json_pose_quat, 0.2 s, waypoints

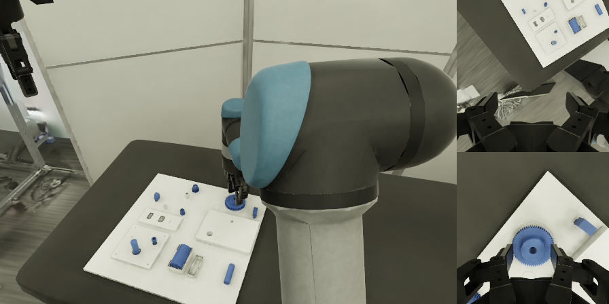R 543 88 44, 0 0 -100, -85 -53 0, 48. L 327 440 465, -1 0 -100, -65 -76 0, 85. Camera -123 -12 700, 79 14 -60, 18 -98 0
{"right": {"position": [0.543, 0.088, 0.044], "rotation": [0.001, -0.875, 0.485, -0.001], "gripper": 0.048}, "left": {"position": [0.327, 0.440, 0.465], "rotation": [0.000, -0.938, 0.347, 0.005], "gripper": 0.085}}

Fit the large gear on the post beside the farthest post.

{"right": {"position": [0.541, 0.088, 0.038], "rotation": [-0.002, -0.875, 0.485, 0.001]}, "left": {"position": [0.327, 0.440, 0.464]}}
